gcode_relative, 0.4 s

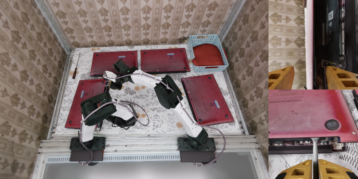R 355 192 68, 5 69 -72, 99 -10 -3, 5. L 187 234 77, 55 77 -33, -3 -37 -93, 41. Camera -181 -14 976, 49 5 -87, 1 -100 -5

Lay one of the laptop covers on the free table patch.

T1 G91 G1 X0.0 Y0.0 Z0.0 A0.0 B0.0 C0.0 S0.0
T2 G91 G1 X10.0 Y13.2 Z-6.4 A0.3 B-0.1 C-0.3 S41.5
